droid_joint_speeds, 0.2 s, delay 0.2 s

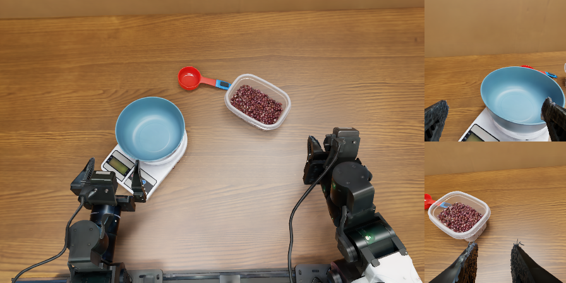R joints 18 40 18 -6 13 13, 282 -201 174, 90 5 -43, 2 -100 -7, 28. L joints 0 2 0 -5 4 2, 244 237 174, 99 -7 -13, -7 -100 -2, 90. Camera 31 28 897, 34 0 -94, -3 -100 -1

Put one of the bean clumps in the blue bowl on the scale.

[0.05, 0.86, 0.76, -0.62, -0.09, 0.37, 0.69, 0.00, 0.00, 0.00, 0.00, 0.00, 0.00, 0.00]
